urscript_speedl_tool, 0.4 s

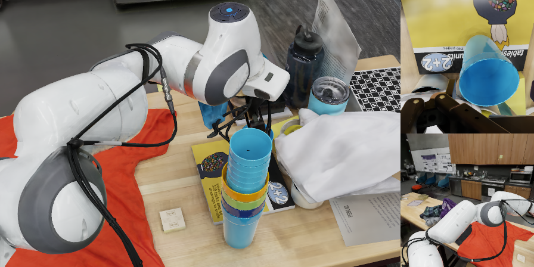R 123 843 728, 21 98 5, -19 -1 98, 88. Camera 983, 0 76 65, 100 0 0

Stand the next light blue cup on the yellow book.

speedl(in_tool([-0.027, -0.048, -0.224, 0.01, -0.01, 0.00]), a=5)
rq_move(0)
